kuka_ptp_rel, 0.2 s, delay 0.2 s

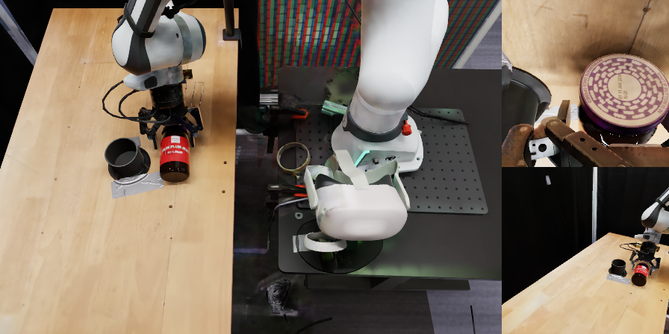R joints -23 23 15 -134 43 137 -145, 458 45 33, -8 56 -82, -99 -14 0, 87. Camera 232 507 860, 4 -45 -89, -100 -7 0

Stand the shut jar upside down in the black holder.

PTP_REL {A1 0.56, A2 -0.36, A3 -0.06, A4 -0.34, A5 -0.41, A6 0.68, A7 0.78}
GRIP(87.2)
